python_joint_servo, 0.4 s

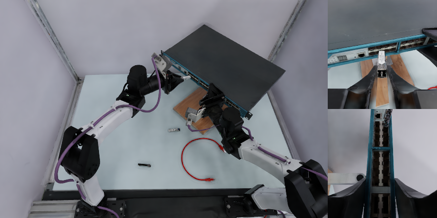R joints 27 75 37 40 6 -90, 397 -156 292, 93 38 4, -3 -2 100, 42. L joints -29 104 84 20 33 1, 438 -35 323, 47 -88 -1, -88 -47 -1, 13. Camera -124 20 925, 56 2 -83, -2 -100 -3
right.servo_j([0.475, 1.316, 0.653, 0.690, 0.097, -1.566])
right.gripper.move(0.042)
left.servo_j([-0.504, 1.820, 1.459, 0.349, 0.582, 0.014])
left.gripper.move(0.013)

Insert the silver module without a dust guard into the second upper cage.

right.servo_j([0.472, 1.338, 0.680, 0.681, 0.079, -1.557])
right.gripper.move(0.035)
left.servo_j([-0.510, 1.832, 1.458, 0.374, 0.576, 0.012])
left.gripper.move(0.000)
